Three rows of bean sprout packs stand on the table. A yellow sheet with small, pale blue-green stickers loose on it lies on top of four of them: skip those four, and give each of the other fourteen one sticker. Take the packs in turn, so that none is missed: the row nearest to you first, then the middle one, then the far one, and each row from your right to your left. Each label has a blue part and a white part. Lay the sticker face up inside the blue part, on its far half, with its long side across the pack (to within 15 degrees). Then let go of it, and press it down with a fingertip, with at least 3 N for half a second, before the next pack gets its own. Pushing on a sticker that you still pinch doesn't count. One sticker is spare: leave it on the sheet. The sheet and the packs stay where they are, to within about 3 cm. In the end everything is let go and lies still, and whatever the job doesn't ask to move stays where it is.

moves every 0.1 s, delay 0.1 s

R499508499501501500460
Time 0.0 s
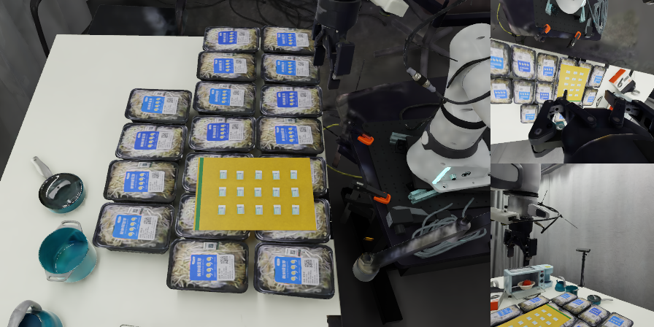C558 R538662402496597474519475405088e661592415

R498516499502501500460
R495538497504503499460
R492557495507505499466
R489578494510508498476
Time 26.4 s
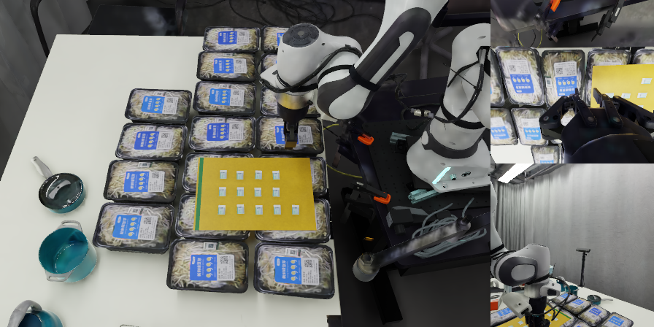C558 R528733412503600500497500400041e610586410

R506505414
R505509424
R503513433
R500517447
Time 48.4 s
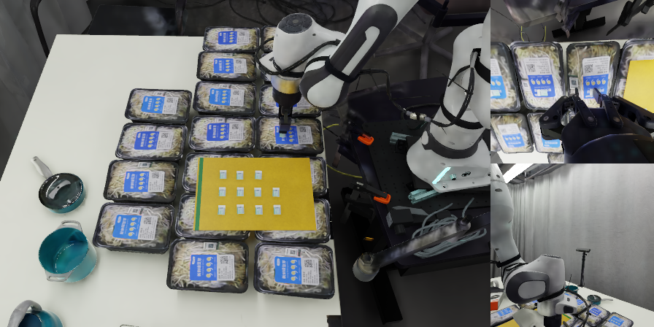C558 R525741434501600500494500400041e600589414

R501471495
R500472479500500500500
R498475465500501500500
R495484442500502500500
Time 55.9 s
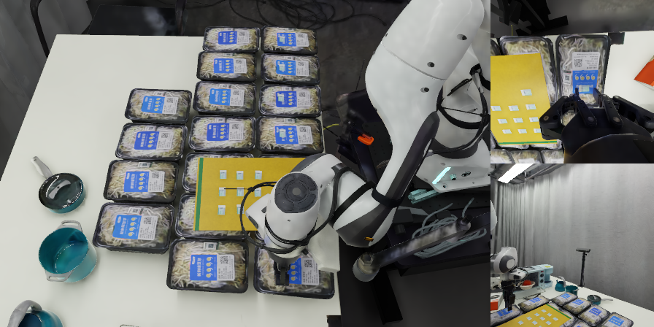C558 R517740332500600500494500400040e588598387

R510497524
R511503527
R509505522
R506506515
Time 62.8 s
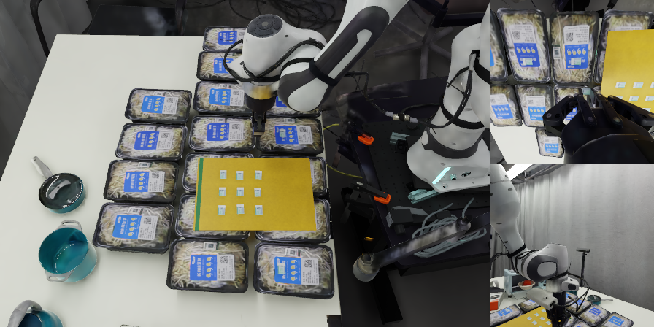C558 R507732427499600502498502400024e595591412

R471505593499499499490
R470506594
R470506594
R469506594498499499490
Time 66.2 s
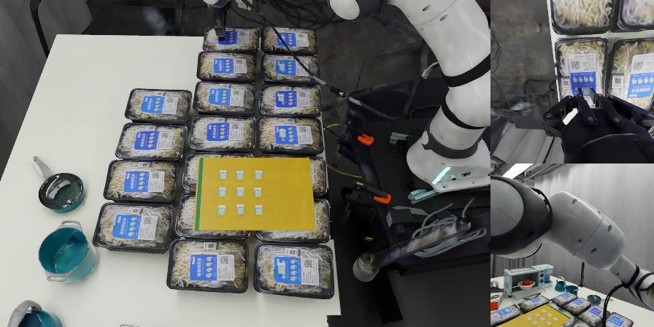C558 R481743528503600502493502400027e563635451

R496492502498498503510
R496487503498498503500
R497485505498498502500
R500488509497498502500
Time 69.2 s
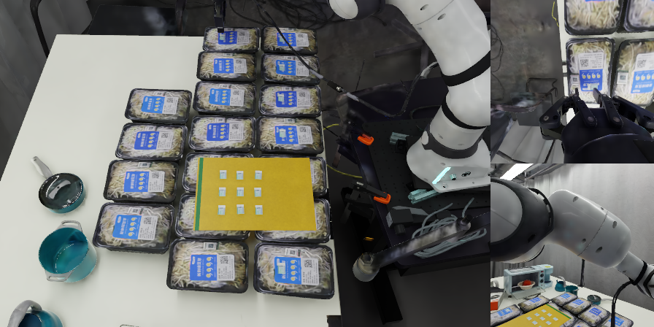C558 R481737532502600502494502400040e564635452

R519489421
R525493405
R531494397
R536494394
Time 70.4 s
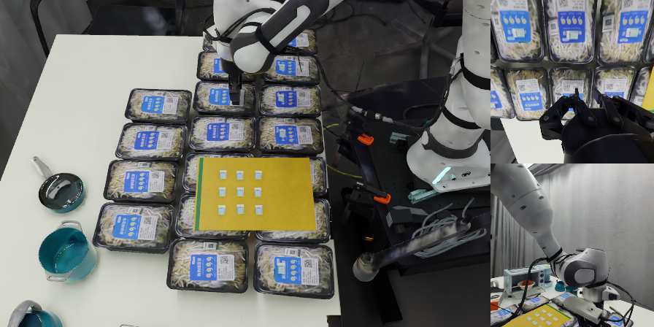C558 R494735452502600499496500400040e581599418

R532494407501499502500
R530498411
R529501416
R525504427
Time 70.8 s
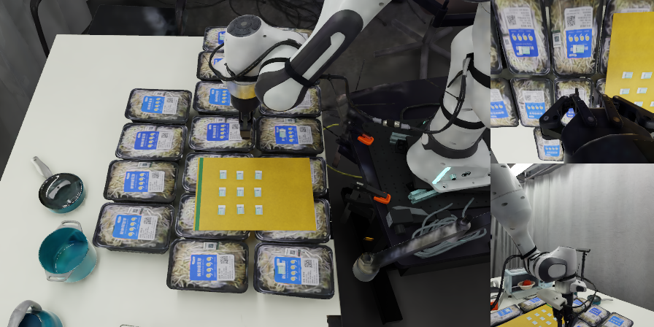C558 R501735422503600500496500400040e588594411

R522507436
R518509451
R514510463500499502500
R510510477
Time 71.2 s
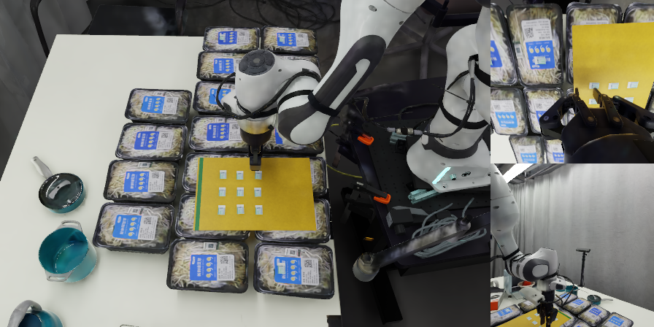C558 R506738401502600500497500400040e590593406

R507511487
R504511495
R503511498
R502510499
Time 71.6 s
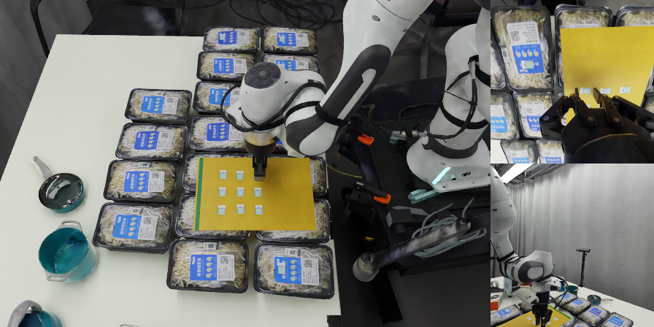C558 R508741396502600500497500400040e590593404

R501509499
R501509499
R501509499
R501509499
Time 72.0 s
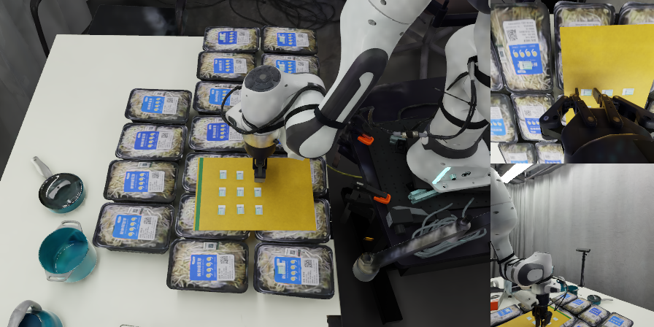C558 R508742396502600500497500400040e588594404

R501512499
R502512499
R502512499
R502512499
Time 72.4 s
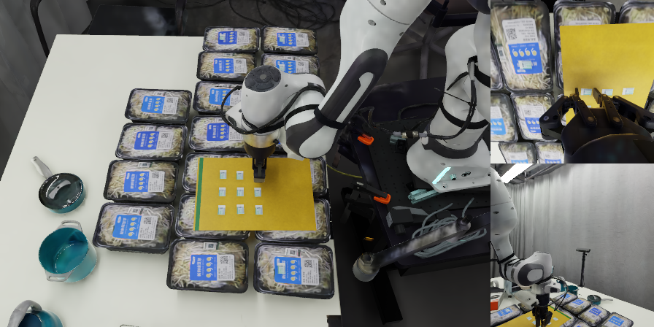C558 R508742396501600500497500400040e588594404

R502512499
R503512499
R503512499
R503512499
R503512499
R503506499
R503501499
R503501499501500501460
R503500499501500501460
R503500499500499501462
R504500499500499501473
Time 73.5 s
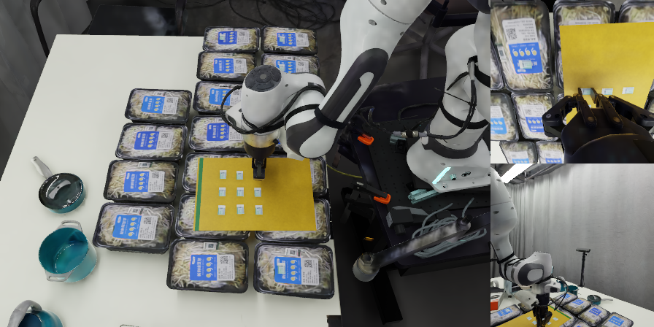C558 R507742396501600500497500400026e588594404

R504495499500499501475
R504490499500499501475
R503482502500499501475
R502474506
R499473520
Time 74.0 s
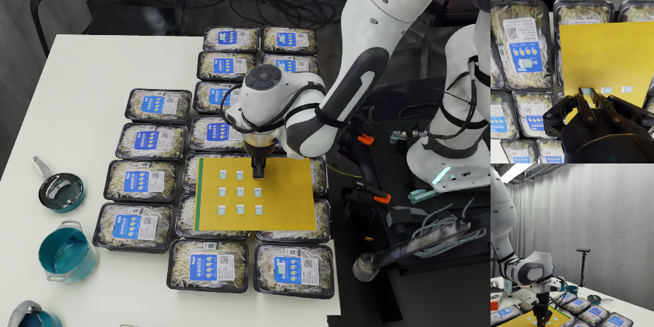C558 R507741396500600500497500400024e589593404

R496475533
R490481554
R485487569
R480492582
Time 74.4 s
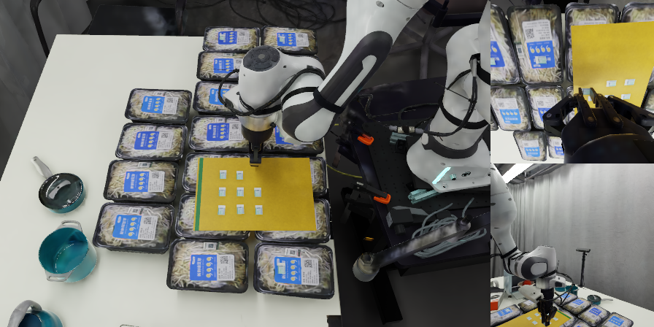C558 R504735405499600500495500400024e592592407

R477495587500498499490
R474499589
R471502587
R469504586499499498490
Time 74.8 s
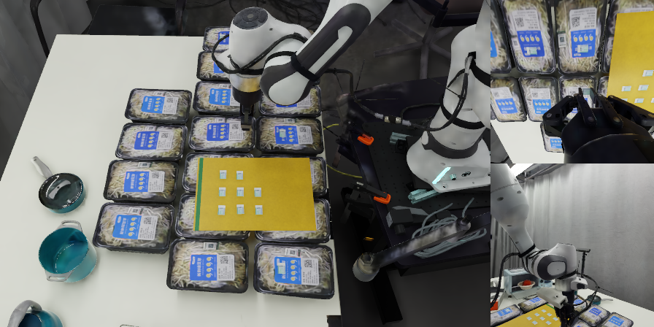C558 R499732432499600501495501400024e590593413

R468505586
R467505586
R466506586
R467509583
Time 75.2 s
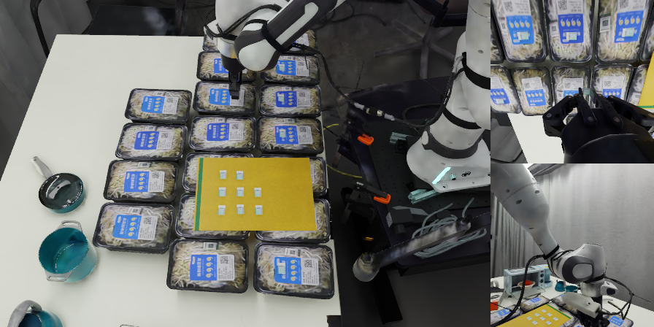C558 R492731458500600502494502400024e582599420

R467512580
R470515571498498500490
R472518563
R476519549
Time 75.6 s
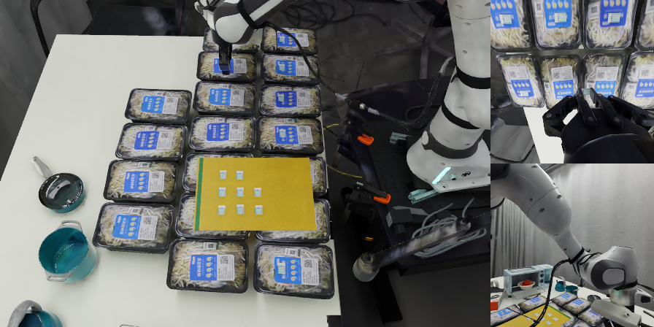C558 R485733482500600502493502400024e573607428

R479520539498498500490
R483518525497498500490
R486516516497498500490
R489513509497498501490
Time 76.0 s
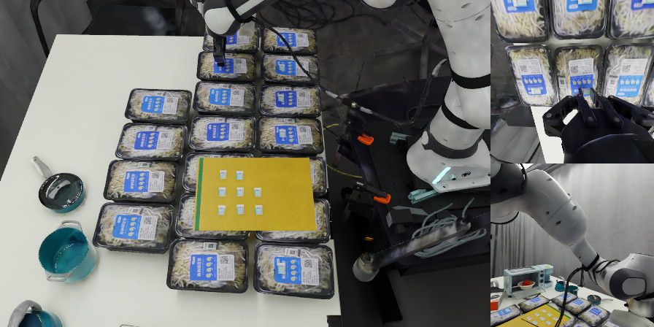C558 R481738494501600502493502400024e567615434

R491510504498498501490
R494508502498498501490
R495507501498498501490
R495507501498498502490
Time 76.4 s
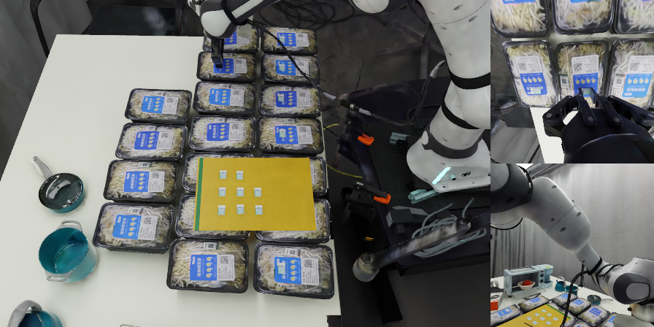C558 R480741496502600502493502400024e565618435

R495507501498498502490
R495509501498498502490
R495512501498498502490
R495512501498498502490
R495511501498498502490
R495511501498498502490
R495511501498498502490
R495511501498498502490
R495511500498498502490
R495511500498498502490
R495511500498498502490
R495509500498498502516
R496506500498499502516
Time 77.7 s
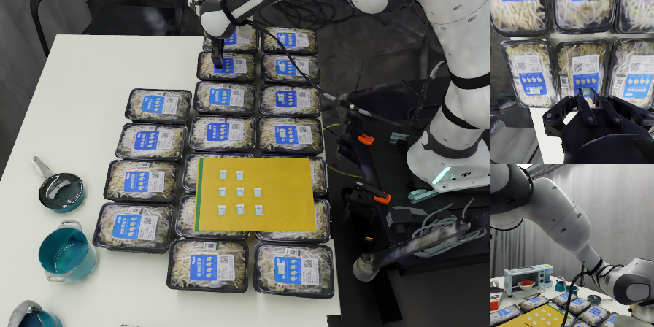C558 R480741496502600502494502400024e565618435

R496499500498499501516
R496492501498499501510
R496487502
R497484504
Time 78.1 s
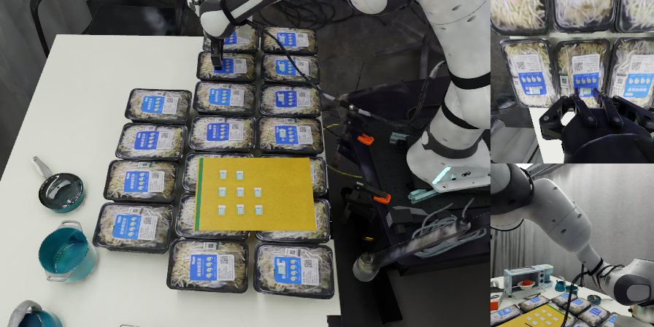C558 R479741496501600502494502400040e565619435

R499486509
R501490514
R503496515
R502503515
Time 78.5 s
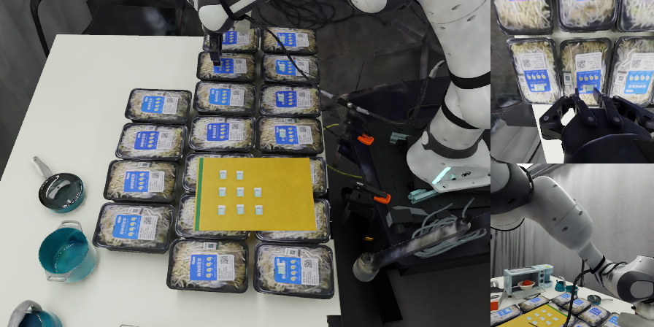C558 R479739498501600502494502400040e565619436

R501507510
R499509505
R497508502
R496505500
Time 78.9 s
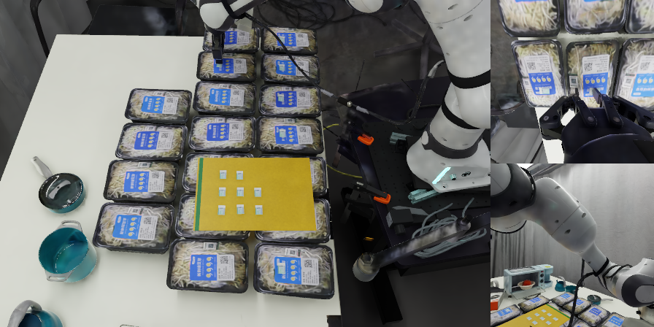C558 R480741501502600501494501400040e565620438

R496506500
R496508500
R496512500
R496516500
R496516500
R496516500
R496516500
R496516500
R496516500
R496516500
R497516500
R497516500
R497502500
R497488500
R498480496
R500473492
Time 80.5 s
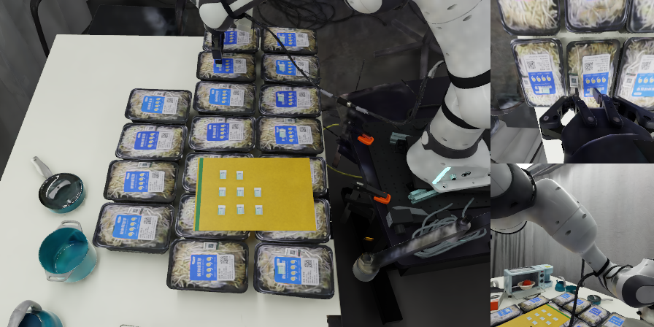C558 R479741502501600501494501400040e565620438

R505472477
R510473463
R518480441
R526486425499501500500
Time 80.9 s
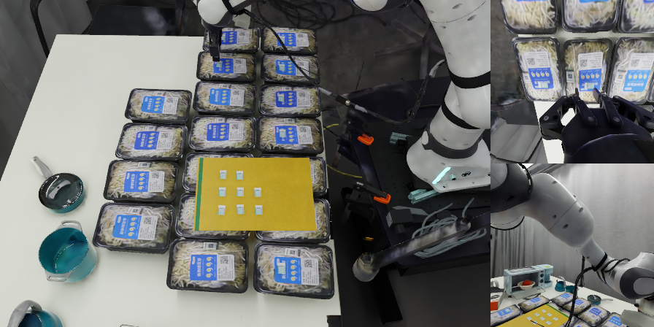C558 R478736497500600500495500400040e566617435

R531489412
R536491406501502500500
R539491403
R541490403502502501500
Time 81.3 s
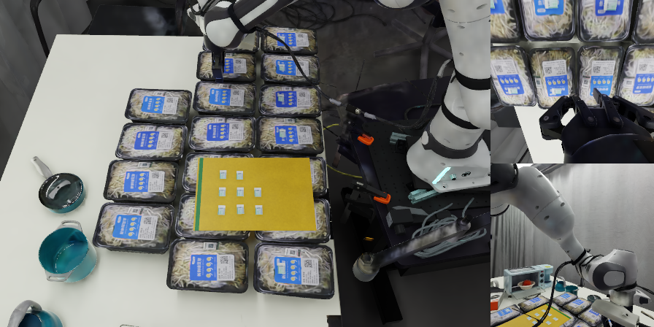C558 R482735473501600499494499400040e571608426

R541490405
R542490407501502501500
R541490408
R540491410501502501500
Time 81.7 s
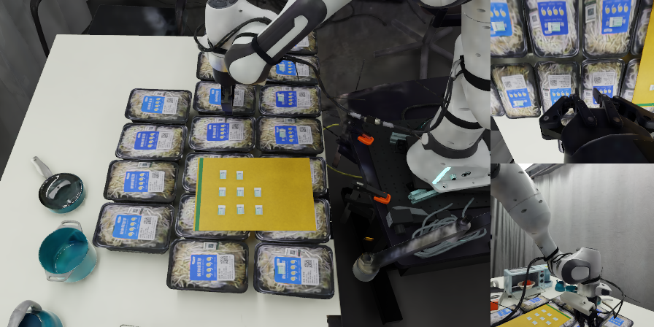C558 R489735443502600499493499400040e579600415

R538492411501502502500
R537493412501502502500
R535496417501502502500
R533499421502502502500
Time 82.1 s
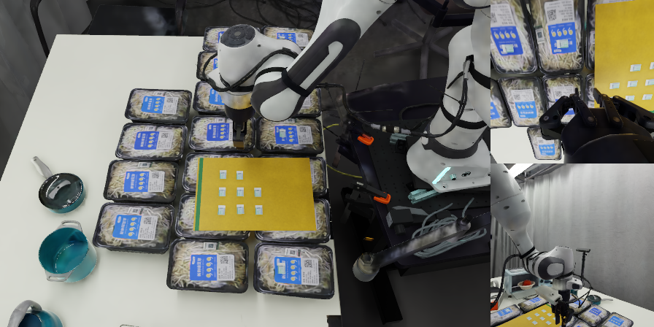C558 R497735414502600499491499400040e586595408

R530503432502502502500
R526506440501502502500
R522508455
R517509466
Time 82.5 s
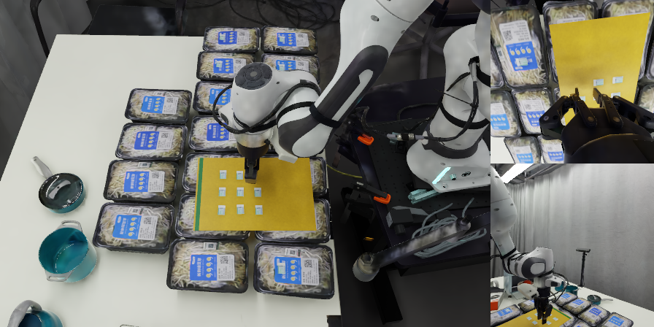C558 R504738390502600499490499401040e589594403

R512510480
R509511489
R506510496
R504509500
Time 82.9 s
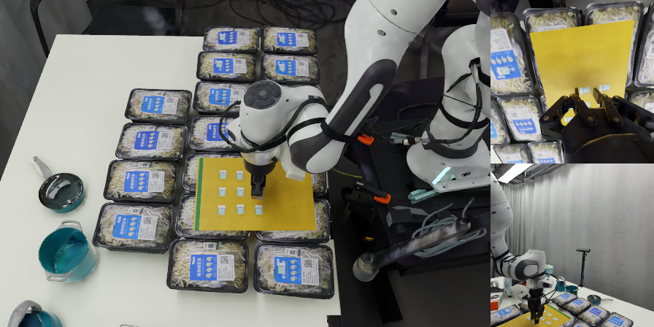C558 R507741383501600499489499401040e589594400

R503508501
R503506501
R503506501
R503508501
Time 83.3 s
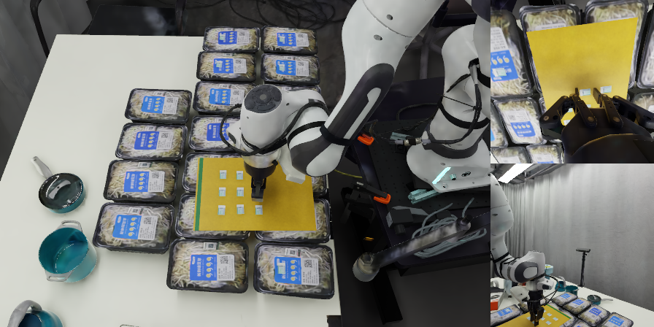C558 R507742383501600499489499401040e588595400

R504510501
R504512501
R504512501
R505512501
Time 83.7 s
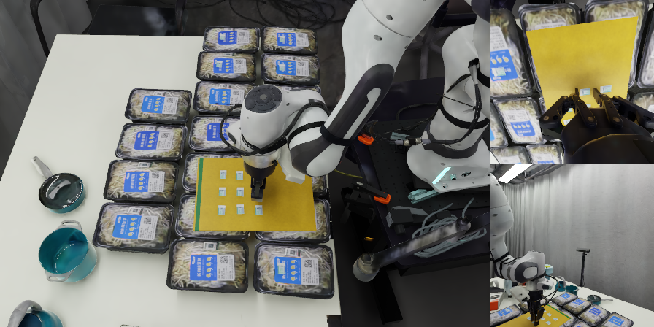C558 R507742383501600499489499401040e587595400

R505512501
R505512501
R505512501
R505512501
R505512501
R505512501
R505505501
R505498501
R505497501501500500460
R505497501501500500460
R505497501502500500462
R506497501502500500473
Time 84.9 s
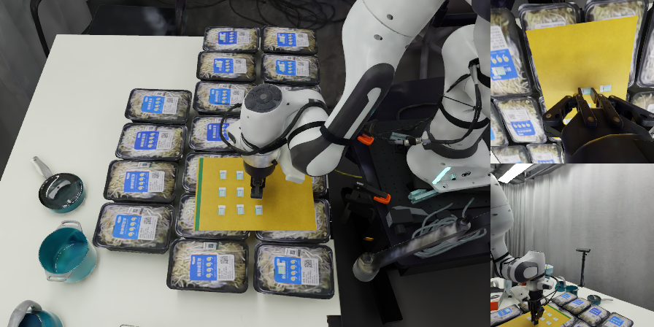C558 R506742383500600499489499401026e588595400

R506492501501500500474
R506486501501500500474
R504478505501500500474
R503471508
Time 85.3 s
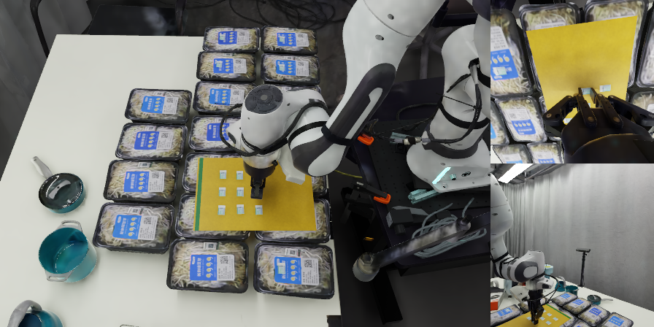C558 R507741382500600500489500401025e588594400

R498471520
R494474533
R486481552500499500490
R480487566
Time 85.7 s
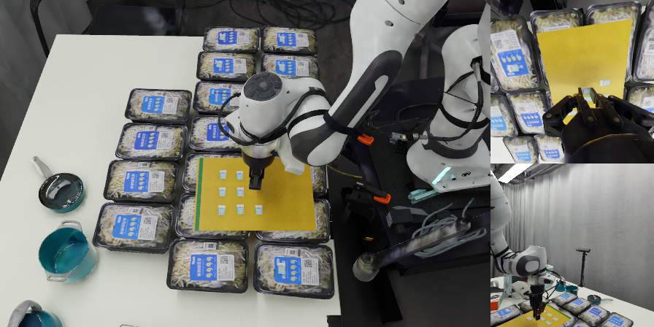C558 R505735387500600500487500401025e592592402

R473491578500496499490
R469494583500496499490
R466497584499496499490
R463500583499496499490
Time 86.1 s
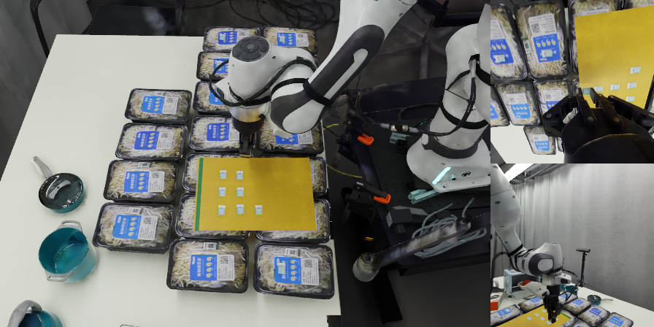C558 R499732410499600502489502401025e591593407

R462503582498496498490
R461504581498496498490
R461507577498496499490
R461510574498496499490
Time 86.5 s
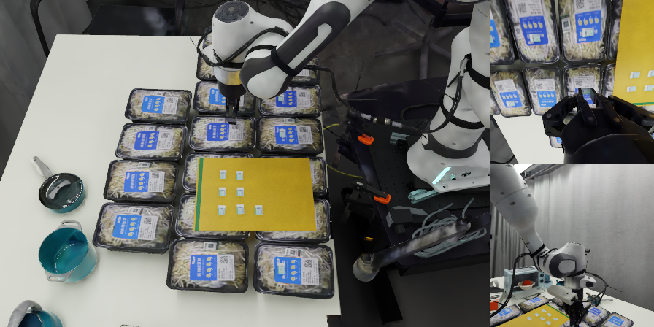C558 R490731436500600502491502400025e584597413

R465514564498497499490
R468516557498497499490
R472518544498497500490
R476518535498497500490
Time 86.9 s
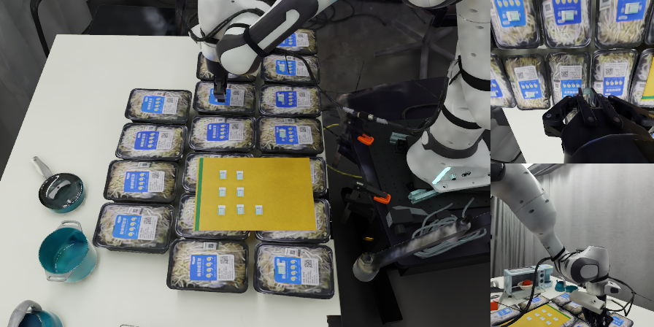C558 R482734456500600502492502400025e575603419

R481516523498497500490
R485514515498498500490
R489511507498498500490
R492508503497498500490
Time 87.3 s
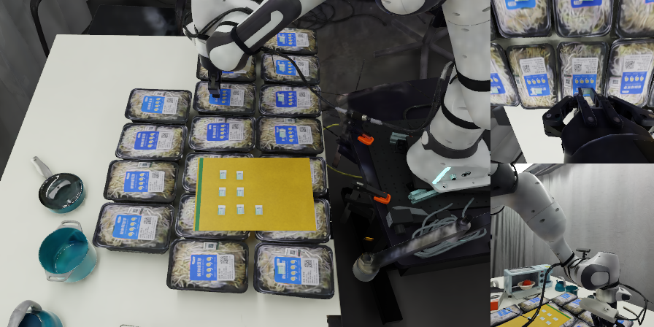C558 R478739464501600503493503400025e570609422

R493506502497498500490
R494505501497498501490
R495505501497499501490
R495506501
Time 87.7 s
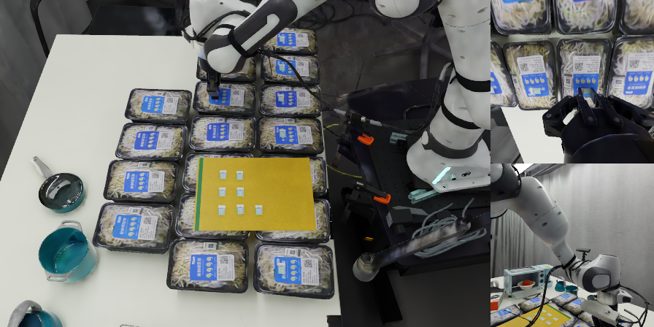C558 R478741464501600502494502400025e568610423

R495507502
R495509502
R495509502
R495509502
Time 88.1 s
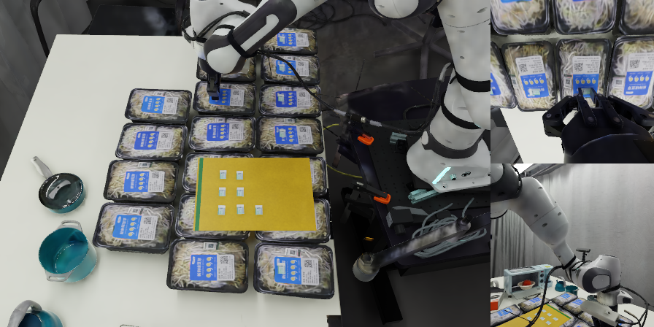C558 R478742464501600502493502400025e568611423

R495509502
R495509502
R495508502
R496508501
R496508501
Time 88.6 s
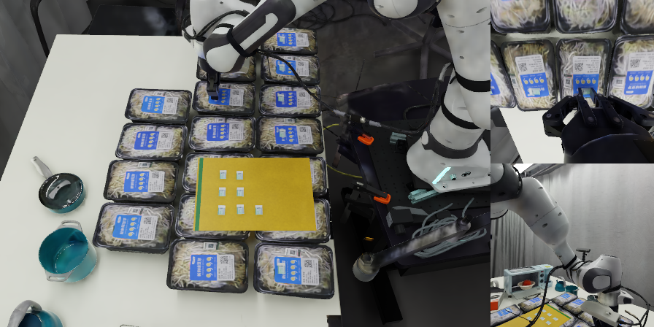C558 R477742464501600501494501400025e568611423

R496508501
R496506501499499500516
R497503501499499500516
R497497500499499500516
R497489500499499500509
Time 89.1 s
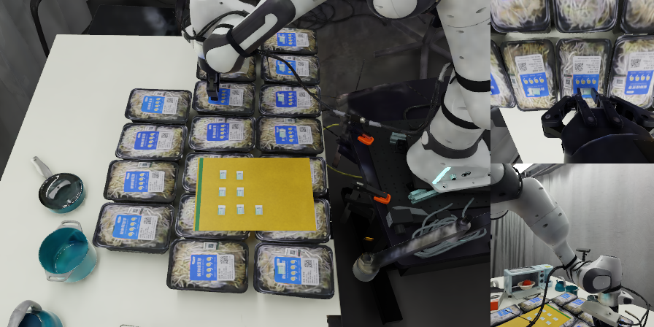C558 R477742464501600501494501400036e567611423

R497485502
R499481503
R502484509
R506487515
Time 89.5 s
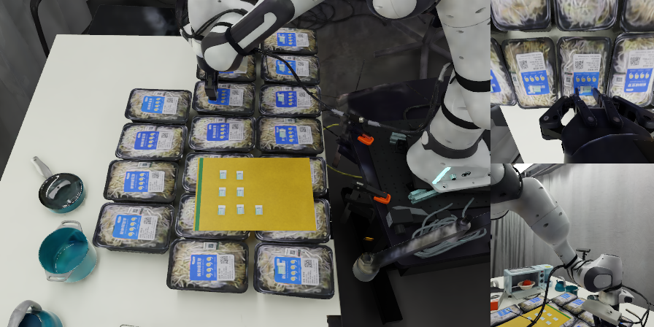C558 R476741465501600501494501400040e567611423

R507493518
R508497518
R506500512
R503503506
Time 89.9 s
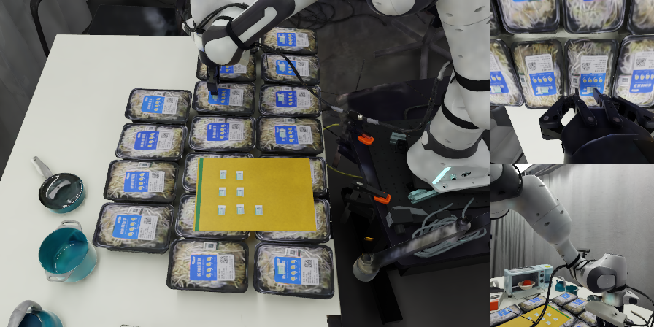C558 R478740469501600501494501400040e568611425

R501504501
R500505500
R499504500
R498505500
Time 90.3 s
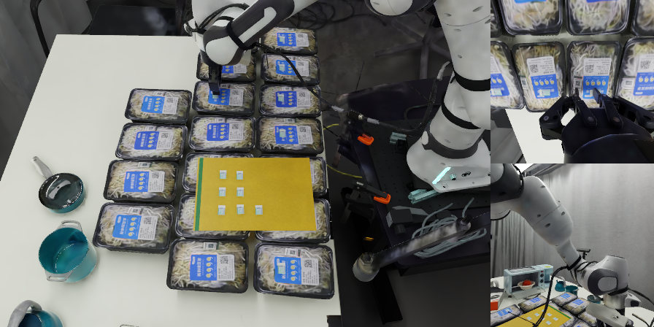C558 R479742470501600501494501400040e568612425

R498509500
R498513500
R498513500
R498513500
R498513500
R498513500
R498513500
R498513500
R498513500
R498513500
R498499500
R498485500
R499478496
R501470492
R507469479
R512471467
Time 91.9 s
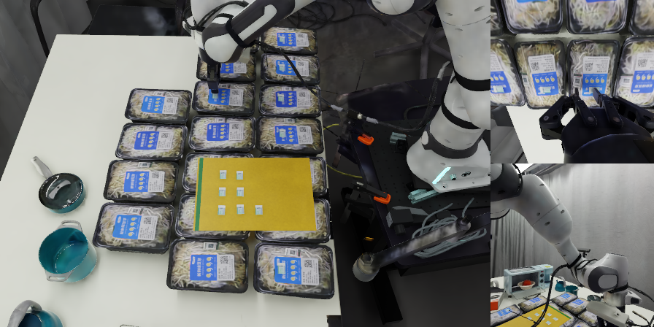C558 R478739470501600501494501400040e568611425

R521478447
R529485432
R536489419
R538490414
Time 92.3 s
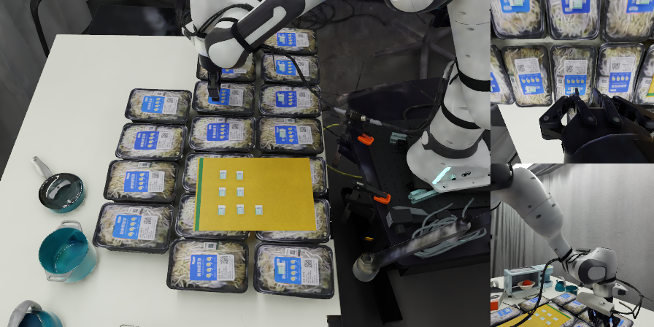C558 R480735455501600499495499400040e573605420

R540490411
R541490411
R541490413
R540490415501500502500
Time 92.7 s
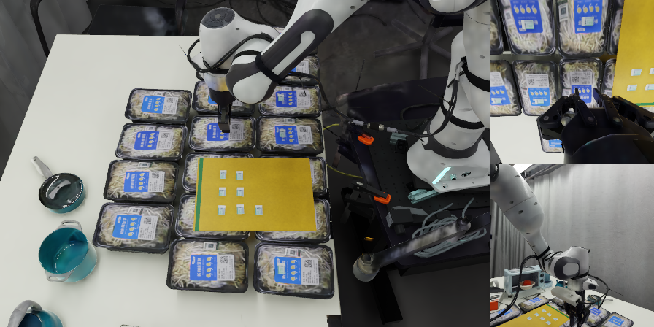C558 R488735427503600499495499400040e580599411

R539491416
R538492417
R536495421
R533498426
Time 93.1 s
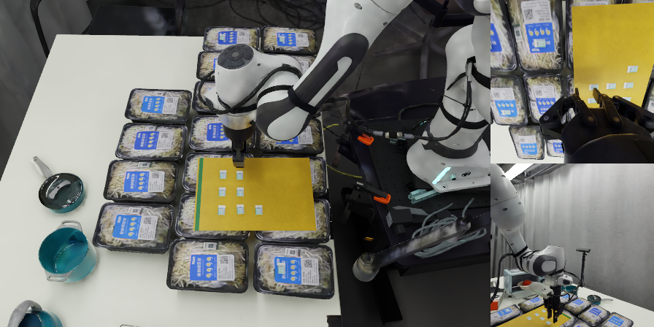C558 R497735399503600499496499400040e586595404

R529502436
R525505445
R520507459
R515509469
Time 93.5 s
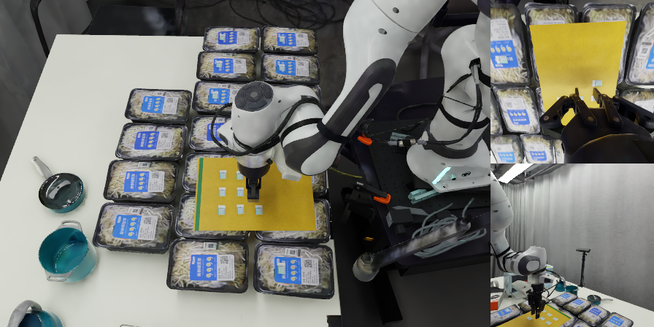C558 R505737377502600499496499400040e589594399

R510510481
R506511489
R503510496
R502509500
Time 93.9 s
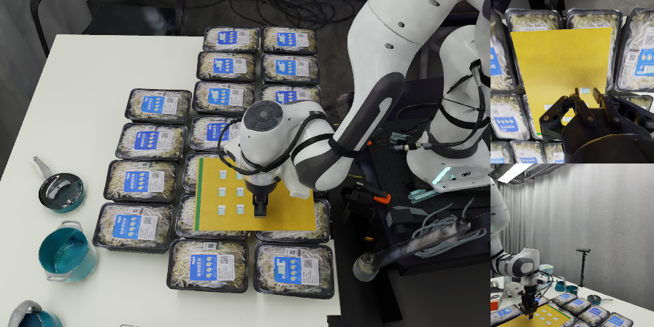C558 R508740370502600499496499400040e588595397

R501507501
R501506501
R501505501
R501505500
